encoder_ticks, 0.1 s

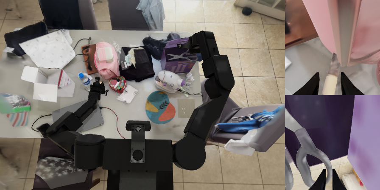R joints -87 29 76 -41 -10 76 32, 641 -333 244, 34 -13 -93, 94 8 33, 9. L joints 20 -45 -50 91 48 31 -19, 489 304 18, 83 -1 -55, -9 -99 -11, 29. Camera 2 -17 1172, 32 0 -95, 2 -100 0
1057,2382,2908,1583,1932,2915,2415,9,2272,1535,1482,3088,2591,2400,1828,29

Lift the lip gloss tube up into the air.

1014,2347,2978,1630,2024,2906,2283,0,2272,1535,1482,3088,2591,2400,1828,30
